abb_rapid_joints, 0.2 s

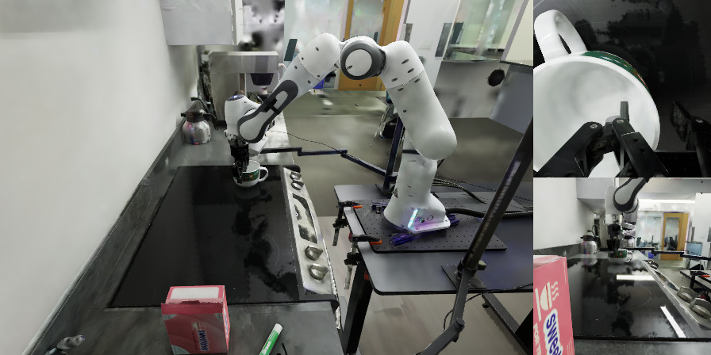R joints -15 34 -4 -103 0 137 0, 614 -213 62, -3 -3 -100, 32 95 -4, 42. Camera 533 835 670, -2 -86 -50, -100 2 0
MoveAbsJ [-14.7,33.8,-4.2,-103.3,-0.2,136.6,0.2], vmax, fine, tool0;
g_MoveTo 42.0;

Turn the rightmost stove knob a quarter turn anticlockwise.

MoveAbsJ [-14.8,33.3,-4.1,-103.1,-0.2,135.8,0.1], vmax, fine, tool0;
g_MoveTo 42.4;
